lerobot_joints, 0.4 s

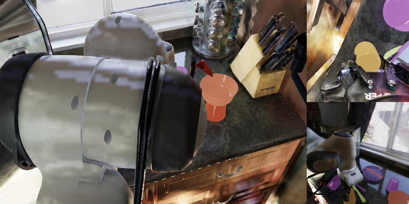R joints -18 -8 -9 -151 -1 145 34, 382 -192 67, 0 0 -100, 87 50 0, 63. Camera -201 -12 860, 67 -20 -72, -29 -96 0
{"j1.pos": -18.1, "j2.pos": -7.7, "j3.pos": -8.9, "j4.pos": -150.8, "j5.pos": -1.5, "j6.pos": 144.7, "j7.pos": 33.7, "grip.pos": 71}

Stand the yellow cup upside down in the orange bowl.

{"j1.pos": -19.1, "j2.pos": -11.7, "j3.pos": -11.1, "j4.pos": -139.9, "j5.pos": -2.6, "j6.pos": 129.5, "j7.pos": 31.0, "grip.pos": 26}
